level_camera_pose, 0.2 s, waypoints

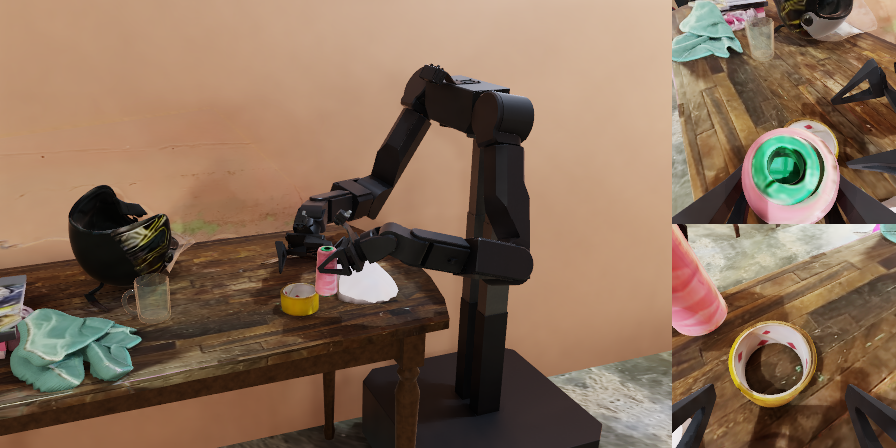R -89 714 1620, -16 58 -80, -98 1 19, 99. L -26 656 1523, -88 45 15, 17 0 99, 48. Camera 794, 0 34 94, 100 0 0
R478679655484558420402501519099 L494664631412545515517500599048

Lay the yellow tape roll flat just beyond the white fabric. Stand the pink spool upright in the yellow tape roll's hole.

R478674663474559424405500532060 L484664638412544516518499598005
